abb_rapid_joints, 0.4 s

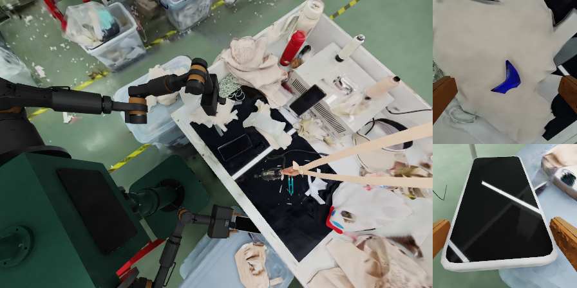R joints 79 -108 57 87 -82 -83 -91, 320 -376 348, 55 -68 -48, -77 -63 0, 70. L joints -138 -109 126 -72 -17 110 -1, 574 128 527, 13 -12 -98, -71 -70 0, 72. Camera 368 -141 1228, 14 17 -98, 79 -62 0
T_ROB_R: MoveAbsJ [78.8,-108.0,56.7,86.6,-82.2,-82.8,-90.8], vmax, fine, tool0;
T_ROB_R: g_MoveTo 69.6;
T_ROB_L: MoveAbsJ [-137.9,-109.2,125.9,-72.4,-17.1,110.2,-1.1], vmax, fine, tool0;
T_ROB_L: g_MoveTo 71.6;

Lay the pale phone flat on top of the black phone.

T_ROB_R: MoveAbsJ [78.1,-108.1,56.2,87.1,-82.8,-83.1,-90.8], vmax, fine, tool0;
T_ROB_R: g_MoveTo 28.2;
T_ROB_L: g_MoveTo 71.8;
